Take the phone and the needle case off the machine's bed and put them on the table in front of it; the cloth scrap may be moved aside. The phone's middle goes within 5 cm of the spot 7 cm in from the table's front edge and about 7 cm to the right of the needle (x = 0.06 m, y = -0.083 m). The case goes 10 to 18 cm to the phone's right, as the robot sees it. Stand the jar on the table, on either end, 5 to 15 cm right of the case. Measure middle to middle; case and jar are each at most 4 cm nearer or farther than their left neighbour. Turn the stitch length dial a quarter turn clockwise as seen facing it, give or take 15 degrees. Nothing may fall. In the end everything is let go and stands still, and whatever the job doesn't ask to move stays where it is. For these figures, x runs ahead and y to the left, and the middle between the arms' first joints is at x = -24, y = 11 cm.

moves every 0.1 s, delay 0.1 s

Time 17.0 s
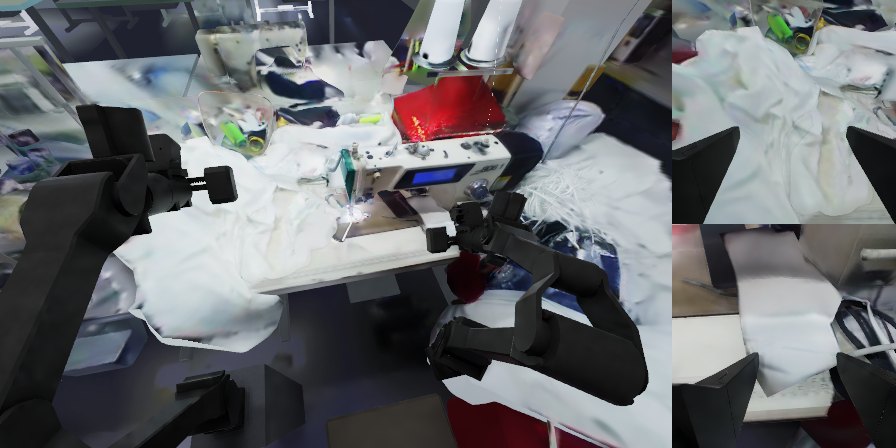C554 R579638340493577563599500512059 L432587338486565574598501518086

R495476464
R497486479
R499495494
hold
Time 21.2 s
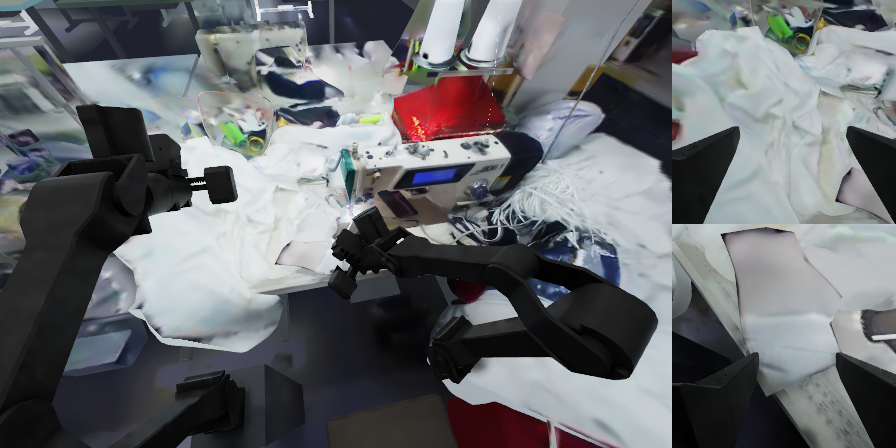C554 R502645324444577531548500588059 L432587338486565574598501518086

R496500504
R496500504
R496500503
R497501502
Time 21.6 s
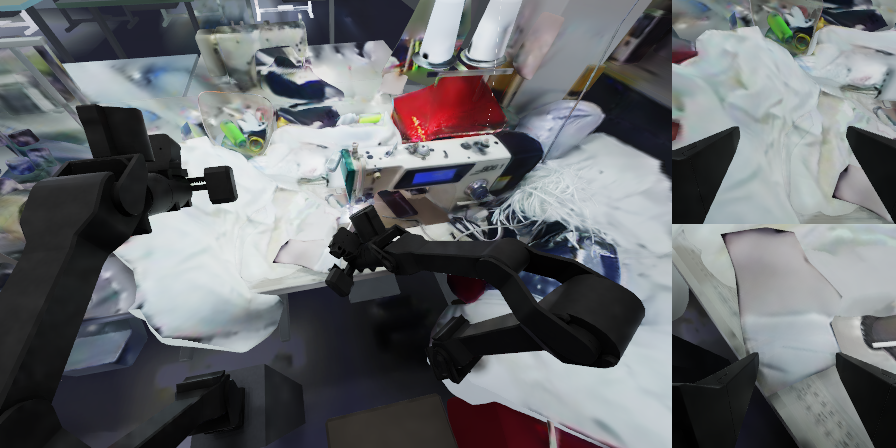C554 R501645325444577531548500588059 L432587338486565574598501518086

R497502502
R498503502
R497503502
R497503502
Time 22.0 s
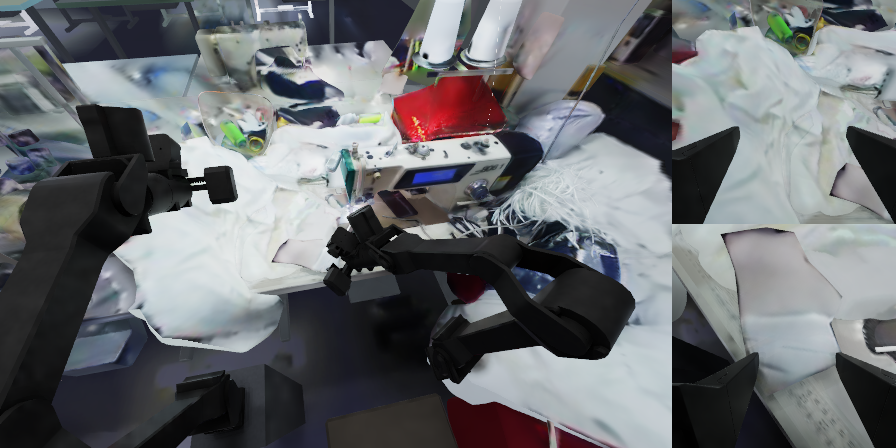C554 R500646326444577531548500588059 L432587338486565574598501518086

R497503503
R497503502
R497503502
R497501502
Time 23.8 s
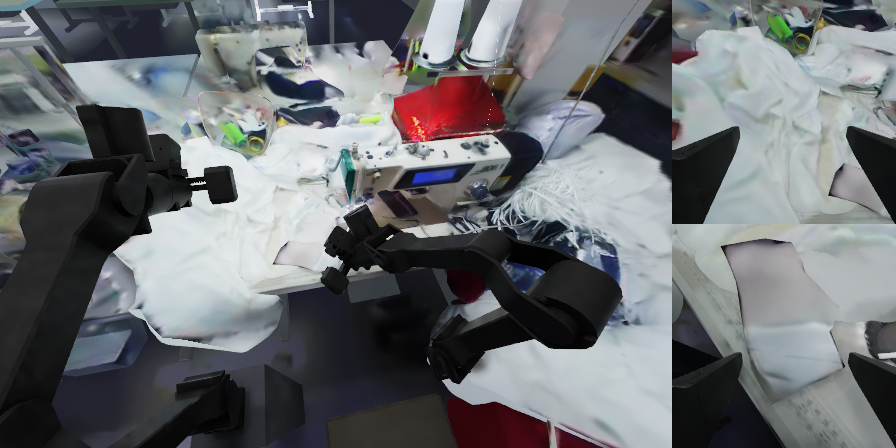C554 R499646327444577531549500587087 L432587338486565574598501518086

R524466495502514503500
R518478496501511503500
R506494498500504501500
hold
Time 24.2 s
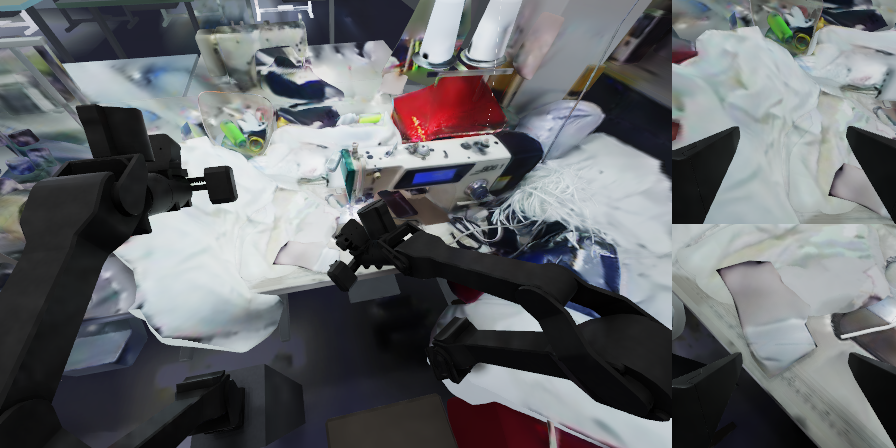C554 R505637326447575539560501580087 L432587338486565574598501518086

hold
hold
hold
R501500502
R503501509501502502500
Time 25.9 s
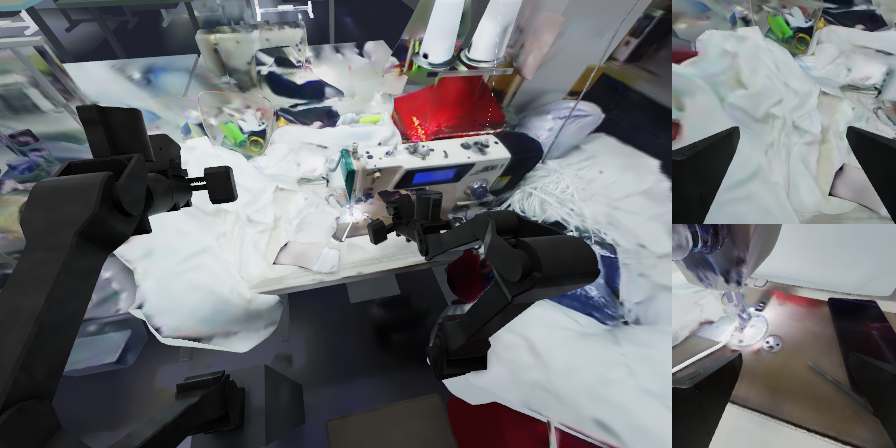C554 R539643364461550577590501544087 L432587338486565574598501518086

R542503512507511502500
R535502507506509502500
R526501504504507501500
R515501502502504501500
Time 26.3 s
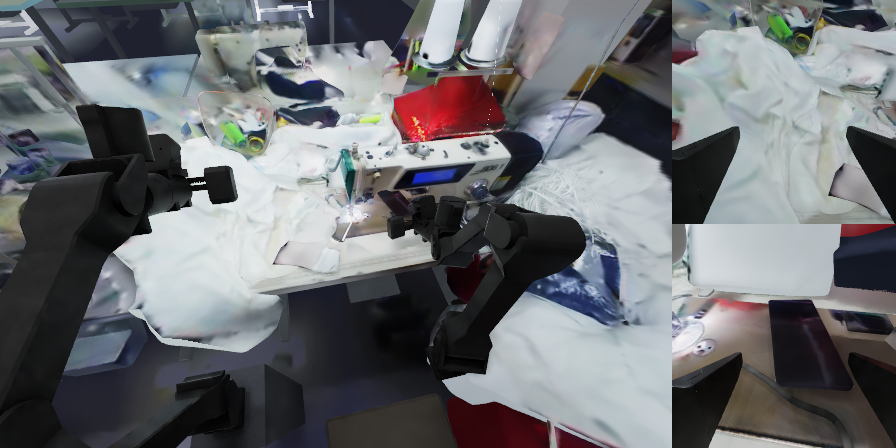C554 R555644368472542586595500531087 L432587338486565574598501518086

R506501501
hold
hold
hold
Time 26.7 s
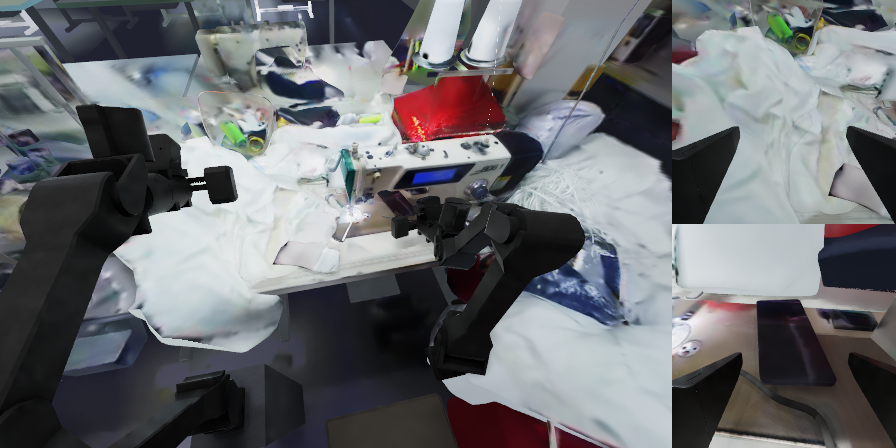C554 R557644369474541588596501528087 L432587338486565574598501518086

hold
R499501501
R499502503
R499502504
R499501504
R500502504
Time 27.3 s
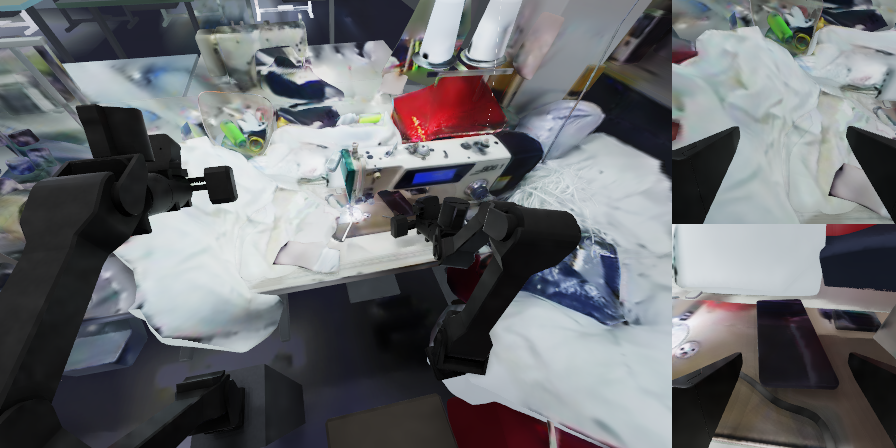C554 R557645370473541587596501529087 L432587338486565574598501518086

R500502504501501500500
R500502504
R500502504
R499502504
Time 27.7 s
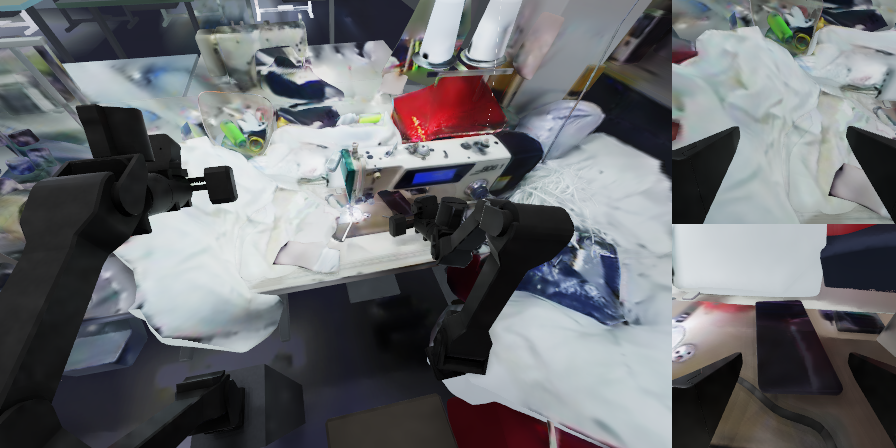C554 R556646372474540588596501528087 L432587338486565574598501518086

R499502504
R499501504
R500502504
R499503504501501500500
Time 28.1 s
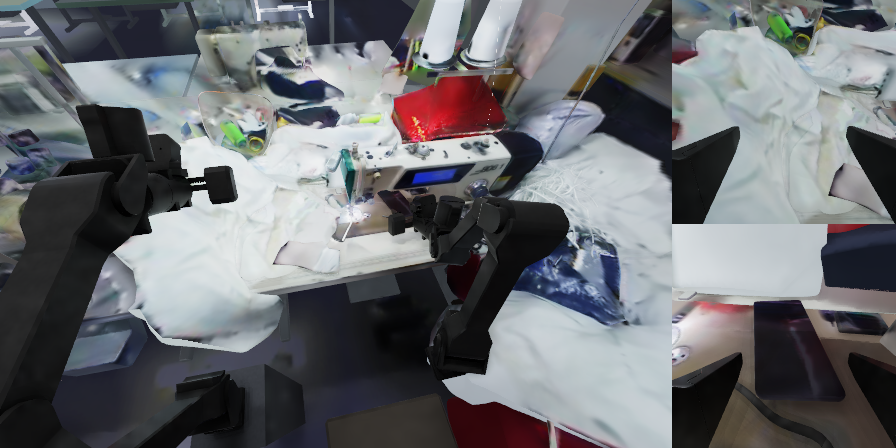C554 R556647373474540588596501528087 L432587338486565574598501518086

R499503504
R499502504
R500501504
R500502503
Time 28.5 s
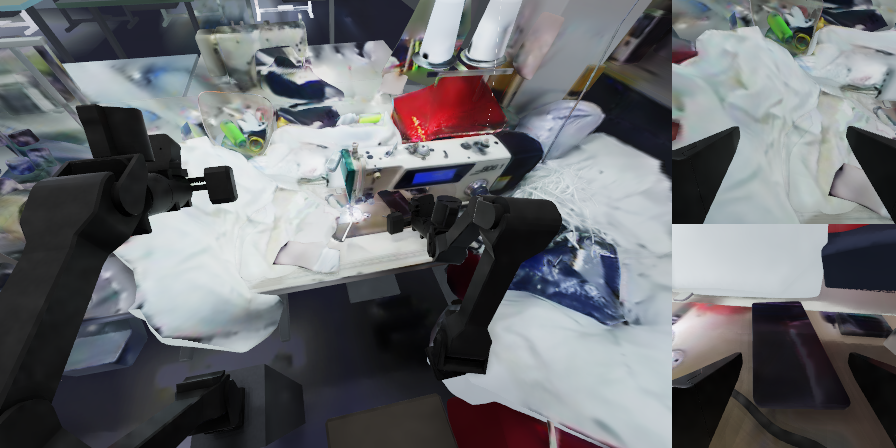C554 R556648375475539588596500527087 L432587338486565574598501518086

R500503503
R500503503
R500503504
R499503502
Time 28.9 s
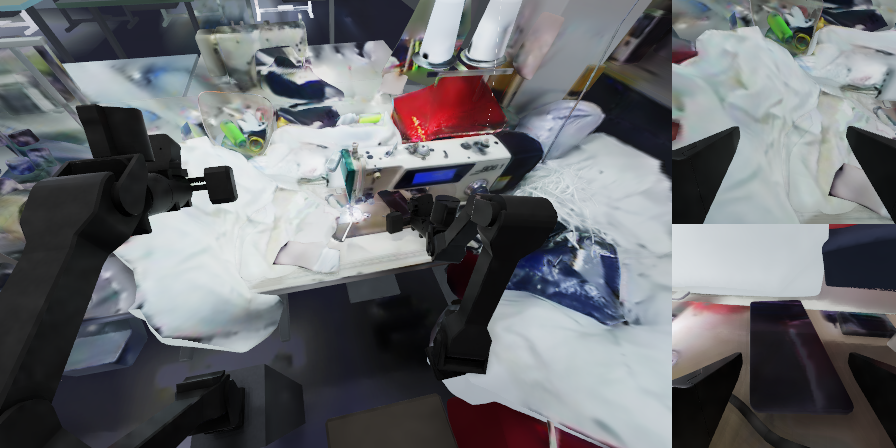C554 R555649376475539588596501527087 L432587338486565574598501518086

R499502502
R500503502499500500500
R500503503
R500502503
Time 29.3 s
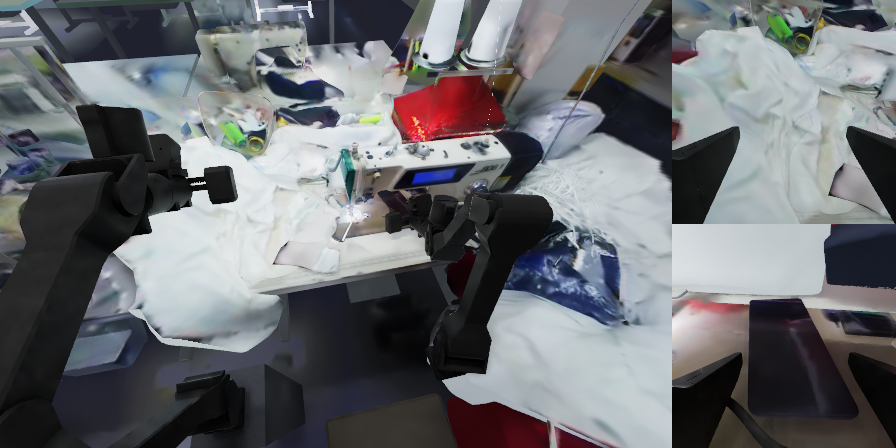C554 R555650377475540588596501527087 L432587338486565574598501518086

R500501501500500500460
R500501500500501500460
R500501500499501500460
R500501500499500500460
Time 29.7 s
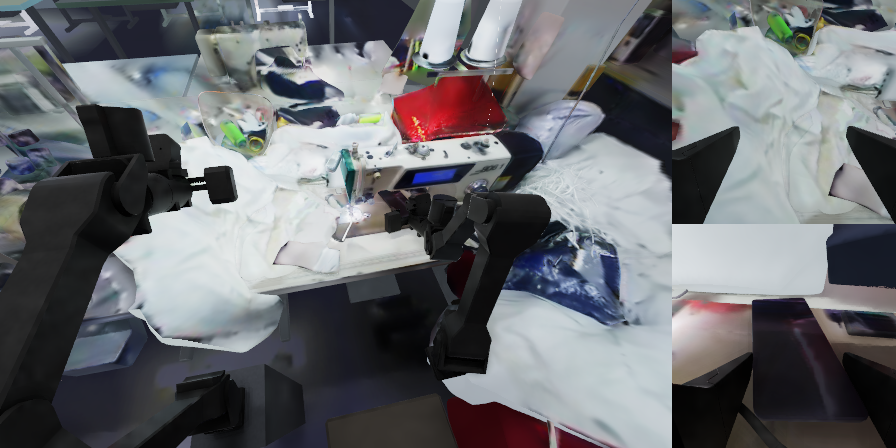C554 R555650377474540588596501527069 L432587338486565574598501518086

R501500499500500500460
R500501499500500500460
hold
hold
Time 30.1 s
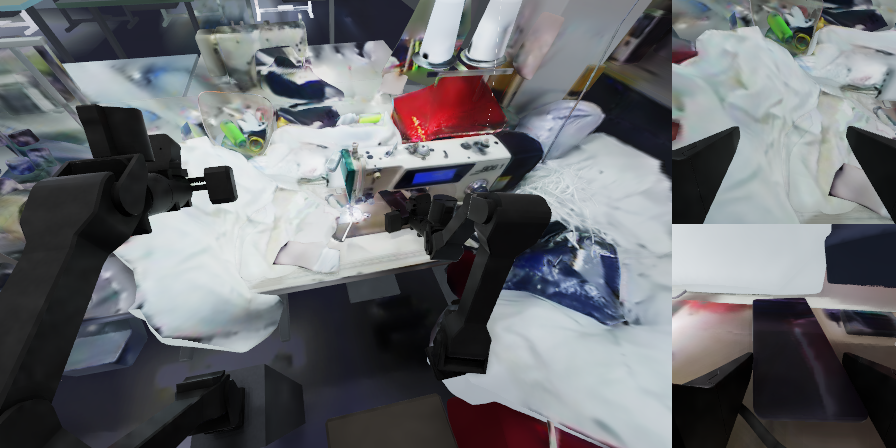C554 R555650377475540588596501527068 L432587338486565574598501518086

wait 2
R500494502503500500490
R500489503506500501490
R500486500506500502490
R500485497506500502460
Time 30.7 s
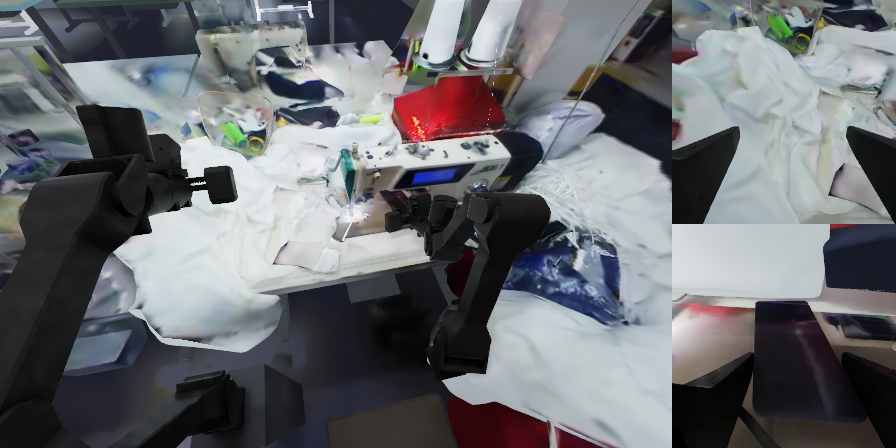C554 R555648377474536590596501527067 L432587338486565574598501518086

R502488494504500501460
R502491492502500500460
R503493492
R502494492
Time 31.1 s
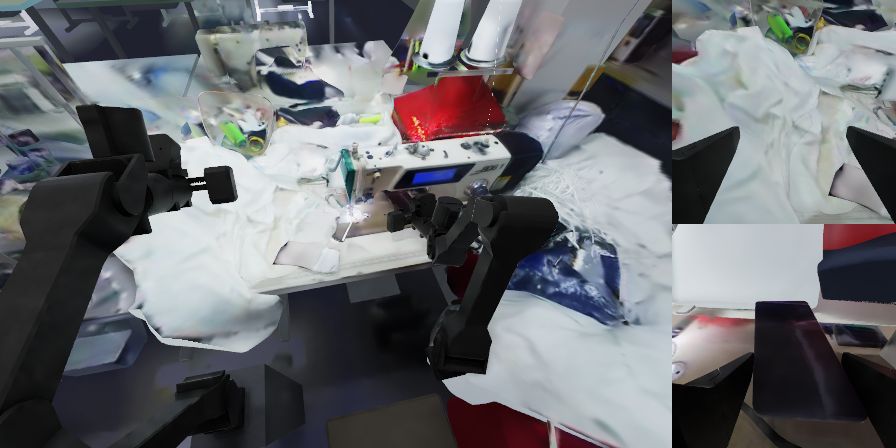C554 R556645375474533591596501527067 L432587338486565574598501518086

R501494493
R502494494
R502496496
R503490489
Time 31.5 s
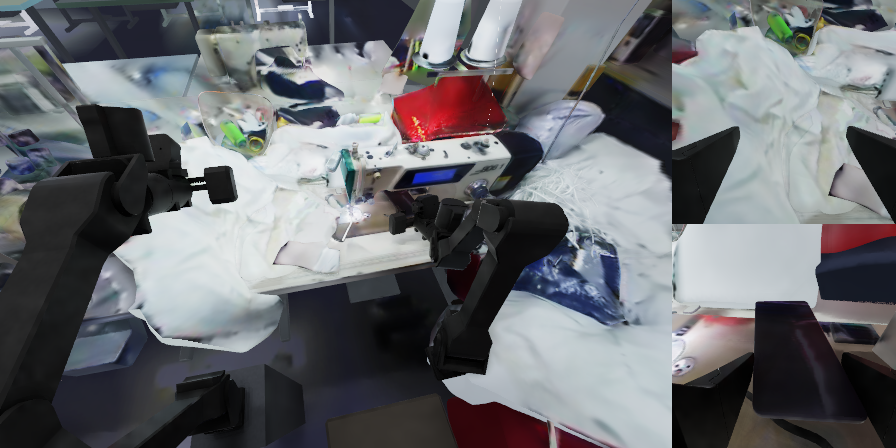C554 R556643372474533591596501527067 L432587338486565574598501518086

R505484480
R504489485
R501495496
R500497501
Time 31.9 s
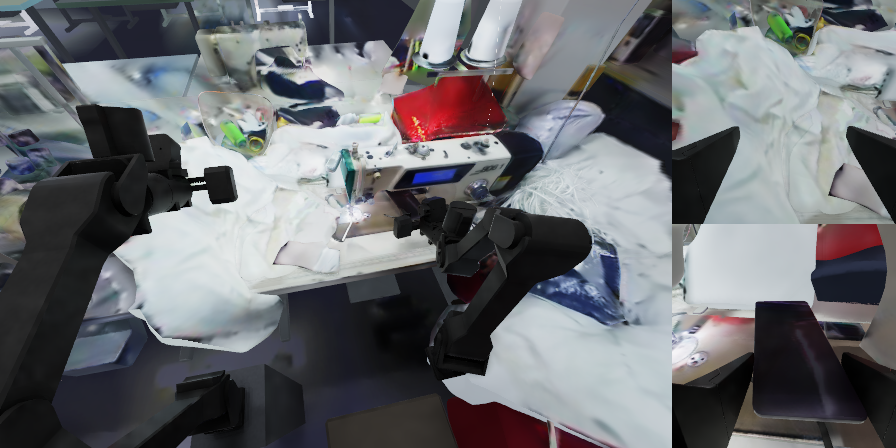C554 R558640367474533591596501527067 L432587338486565574598501518086

R500497501
R500498501
R500498501
hold
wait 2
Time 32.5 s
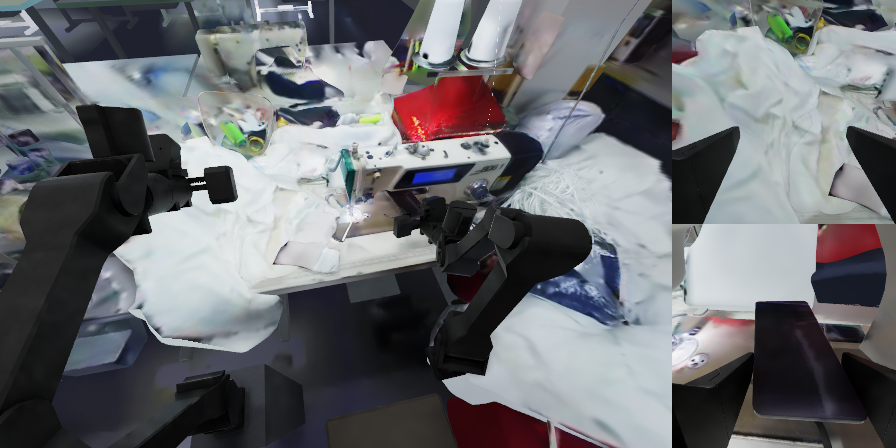C554 R558639367474532591596501527067 L432587338486565574598501518086

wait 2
R497500499499501500490
R489500495496502501490
R478501489493502503490
R470504482491504503490
R466505474490504502490
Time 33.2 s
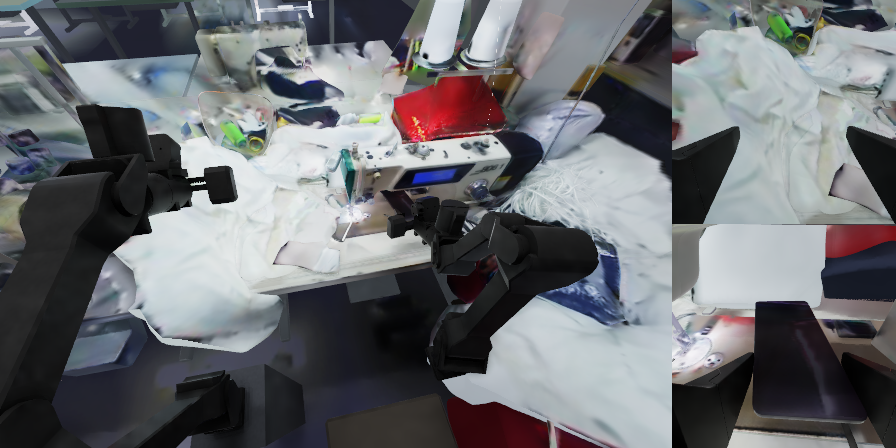C554 R552639364475537589597504525067 L432587338486565574598501518086

R466506467489505501490
R470507461489506500490
R475507458491506498490
R484507459493506496490
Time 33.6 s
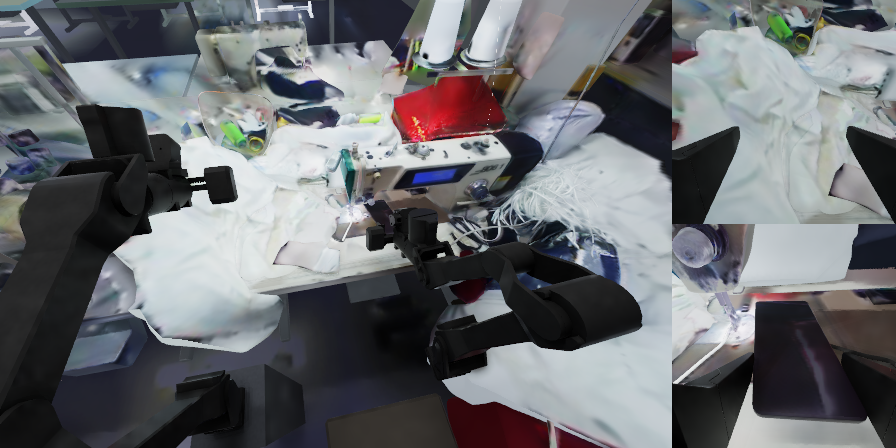C554 R537641349482551584598506517067 L432587338486565574598501518086

R490506462495505496490
R495506467497504496490
R499504475499503497490
R500502485
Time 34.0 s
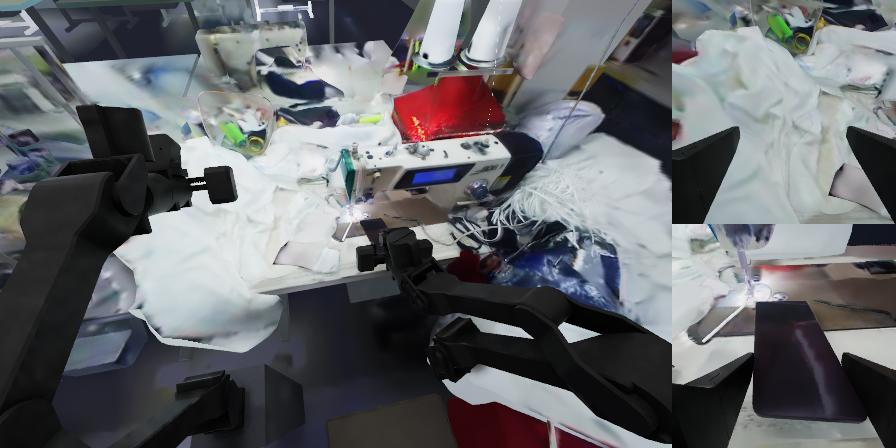C554 R534642336490555583599502511067 L432587338486565574598501518086

R501501494
hold
hold
hold
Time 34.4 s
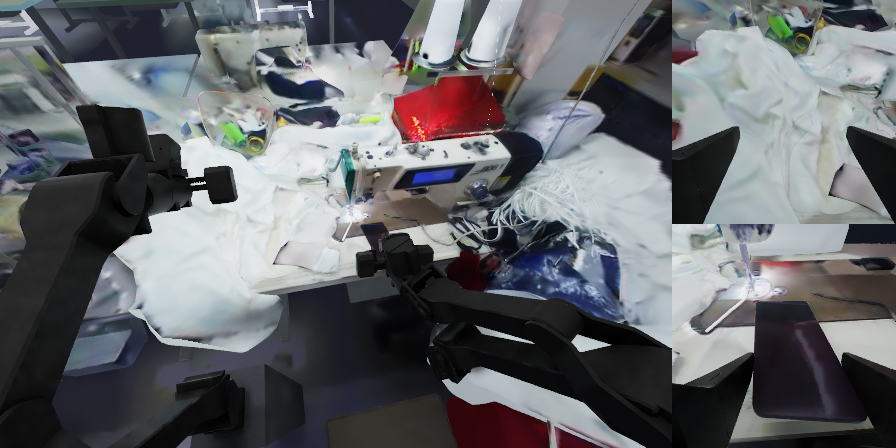C554 R534642334490555583599501511067 L432587338486565574598501518086

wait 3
R500506500
R500512499
R500515499
R501515499
R501511499
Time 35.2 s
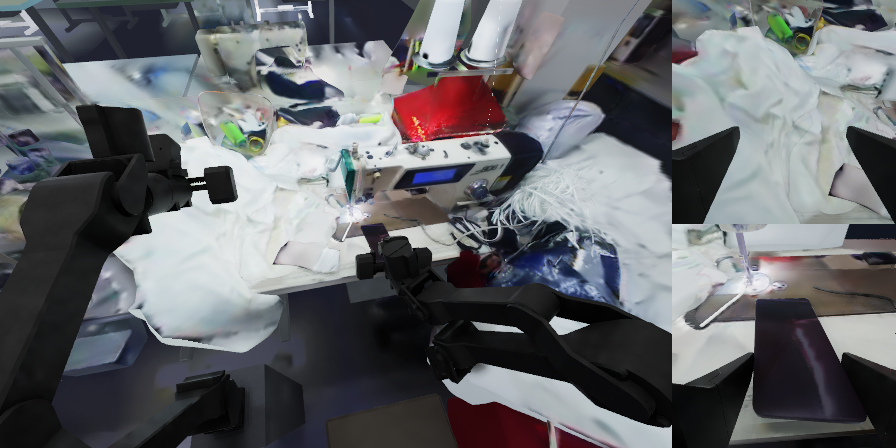C554 R534646334490554583599501511067 L432587338486565574598501518086

R500508499
R500508499
R501506499492497498518
R501503499484494497518
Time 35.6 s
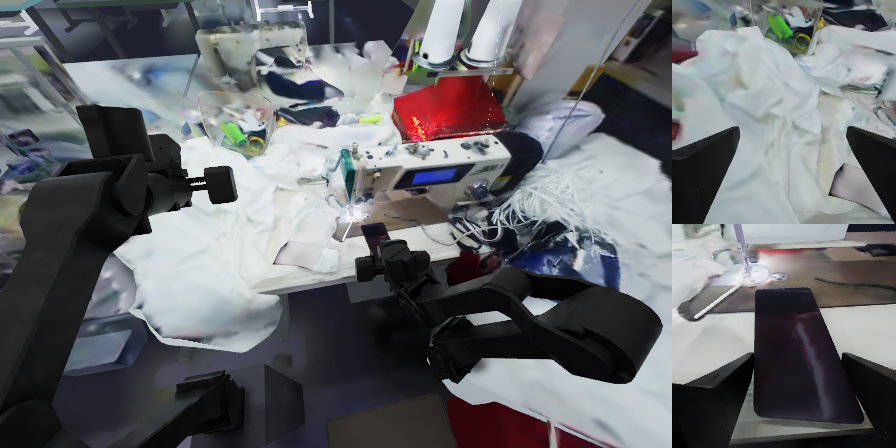C554 R534649334490555583599502511067 L432587338486565574598501518086

R501503498480494496518
R500500498481495496500
R501500499484497497500
R501501499486498498500
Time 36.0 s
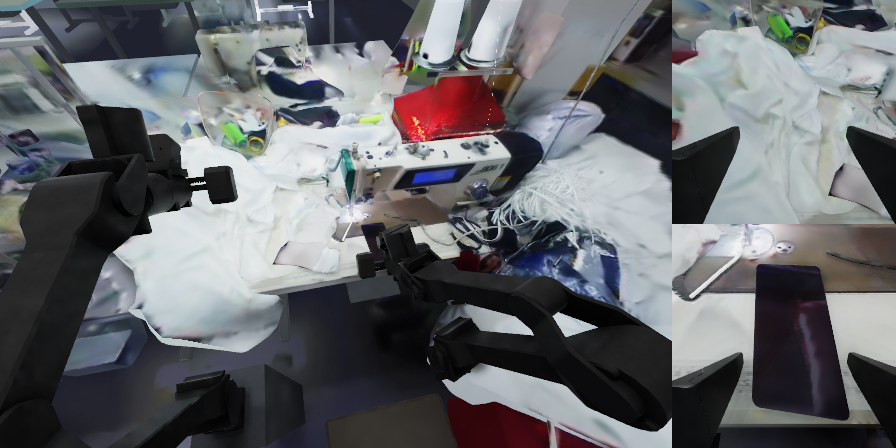C554 R535650334488575565598500517085 L432587338486565574598501518086

R501502499485498497489
R500502499482498496489
R501502499483499496500
R501502498485499497500
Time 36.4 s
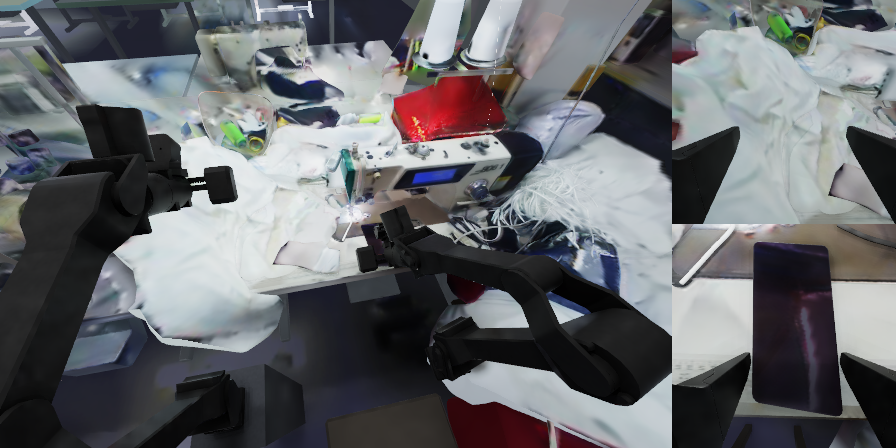C554 R535650334491589545598500520074 L432587338486565574598501518086

R501501499492500499460
R501501499497500499460
R496501499499508500460
R492500499499516501460
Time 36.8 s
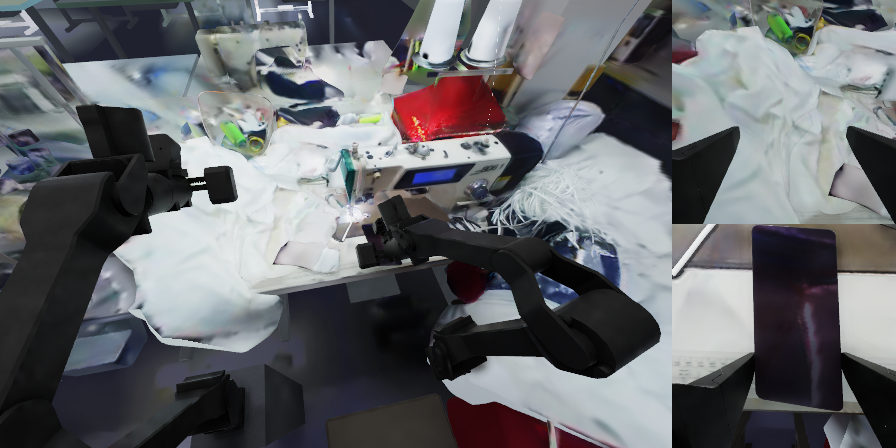C554 R535650334493592539598499518064 L432587338486565574598501518086

R490500499499520501460
R491499499500520501490
R492499499500520500490
R492499500499520500490
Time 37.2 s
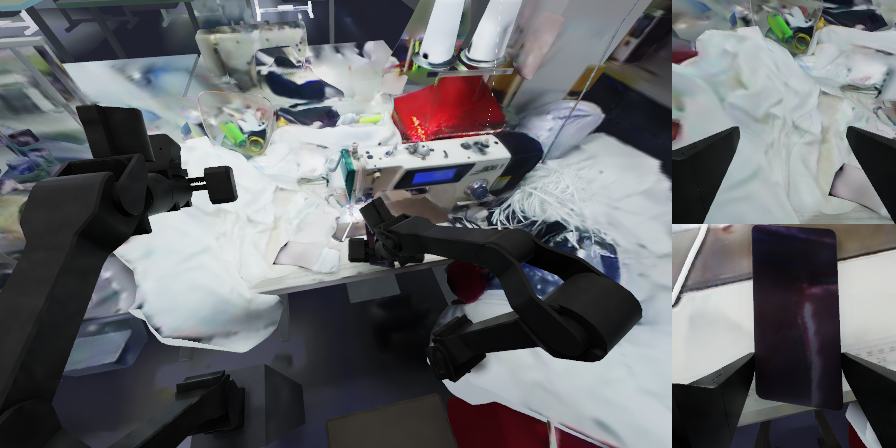C554 R531650334502592539600500493064 L432587338486565574598501518086

R492499500500521501490
R492500500500521501490
R493500500500520500490
R493500500500519500490
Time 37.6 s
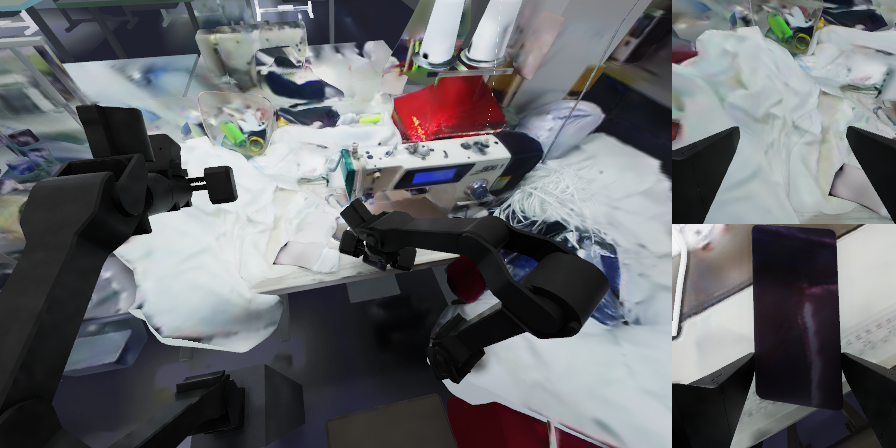C554 R528650334514592535592500462064 L432587338486565574598501518086

R496499500500512500490
R496499500500512501490
R496500501500514501490
R496500501500512500490
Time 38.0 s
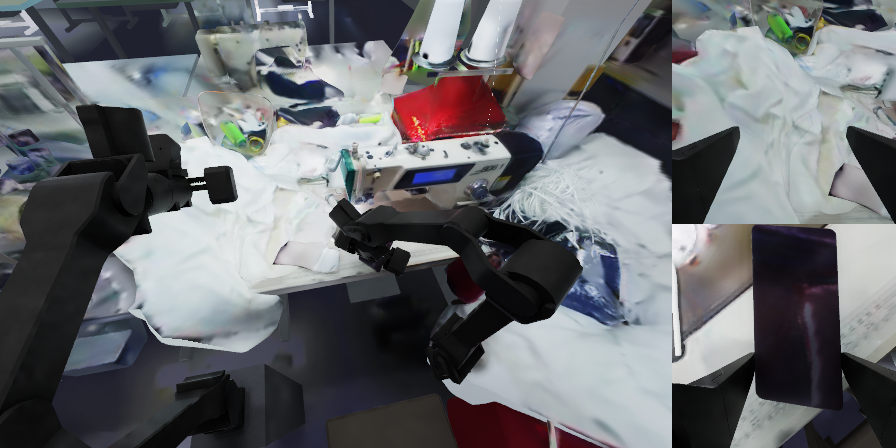C554 R526650334521592532583501445064 L432587338486565574598501518086

R497500500500511500490
R496500500499512500490
R496500500500513500490
R497500500500514500490
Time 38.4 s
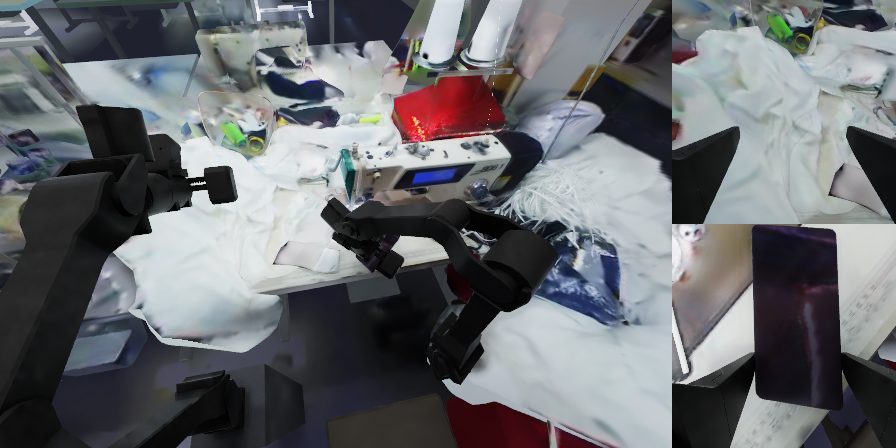C554 R525650335526592528573500431064 L432587338486565574598501518086

R497500500499514500490
R496500500500513501490
R496500500500514501490
R496500500500515500490
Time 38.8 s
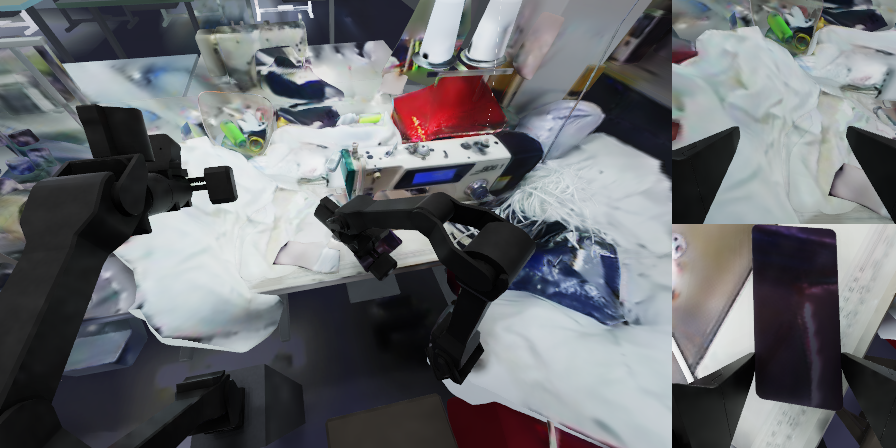C554 R524650335530592524561501421064 L432587338486565574598501518086

R496500501500513500490
R497501500499514500490
R496501500499515501490
R497500501500512501490
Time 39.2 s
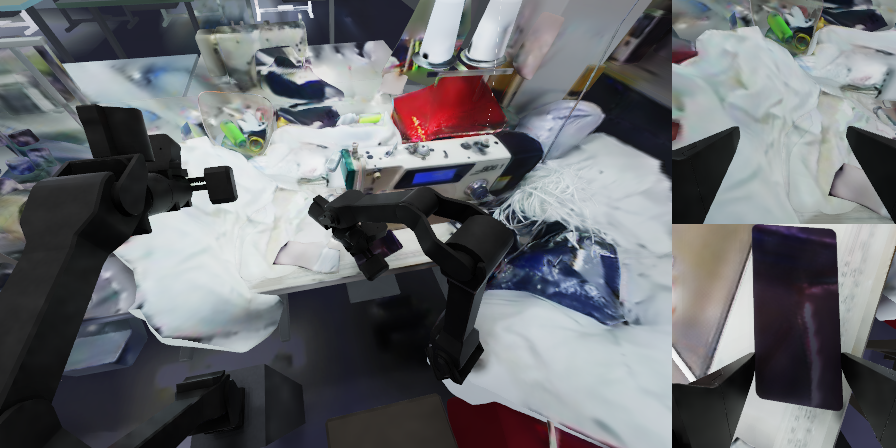C554 R522650335534592517545500411064 L432587338486565574598501518086

R499500500500508500490
R499501500500507500490
R499501500499505500490
hold
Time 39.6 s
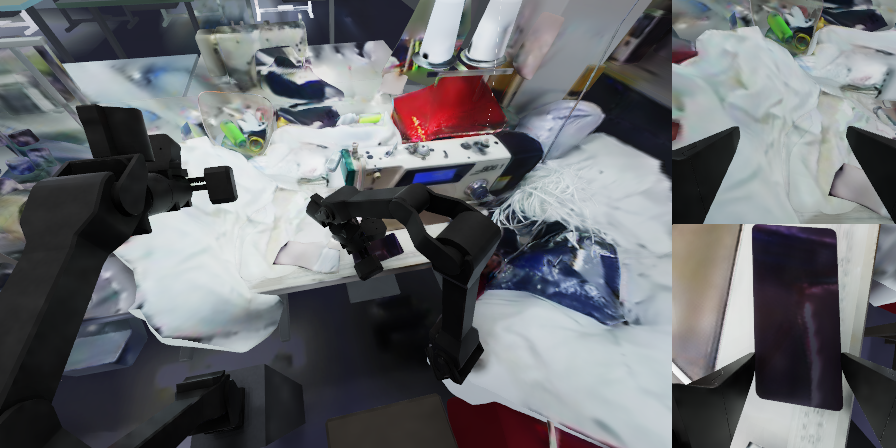C554 R522650335536592513533501406064 L432587338486565574598501518086

hold
hold
hold
R500500500500500500523
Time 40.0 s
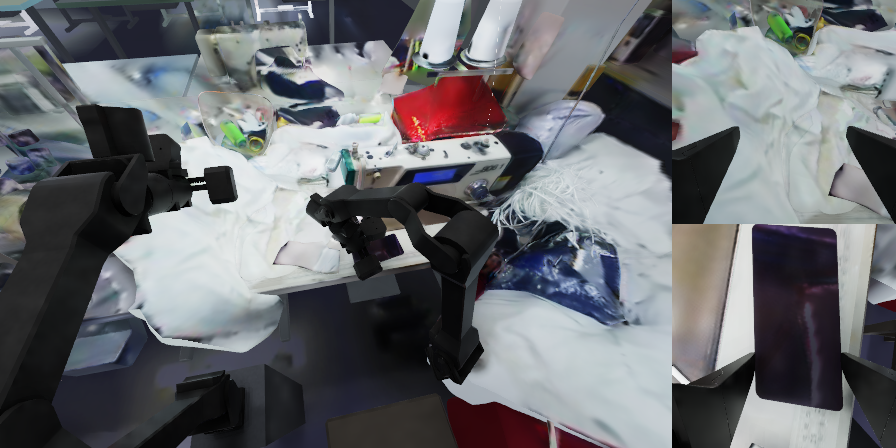C554 R522650335536593512532500405064 L432587338486565574598501518086

R500500499500500500523
R500500499500500500522
hold
hold
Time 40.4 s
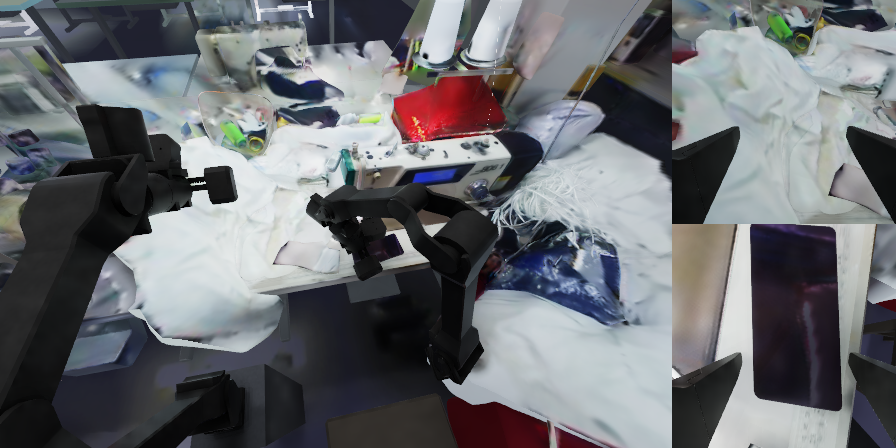C554 R522650335536593512532500405087 L432587338486565574598501518086

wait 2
R500493500
R500487500
R505486502502493503500
R510489504503487505500
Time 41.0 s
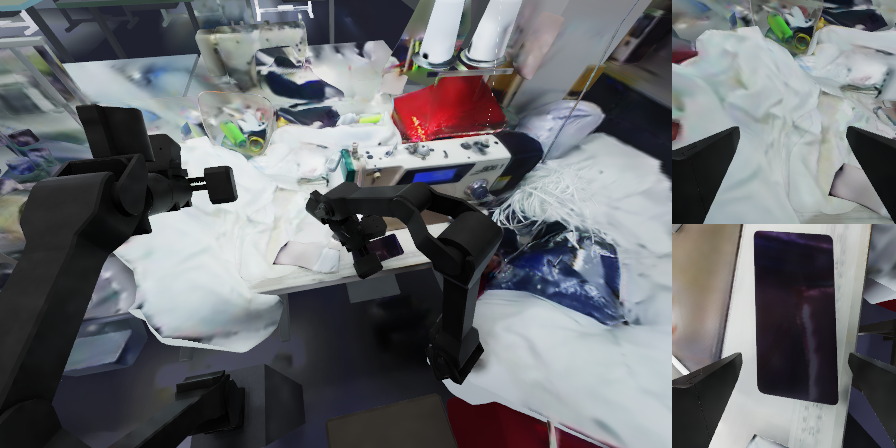C554 R522647335535593513533500406087 L432587338486565574598501518086

R513489506505483505500
R513489505505483504500
R513489505506483503500
R513490505507483502500
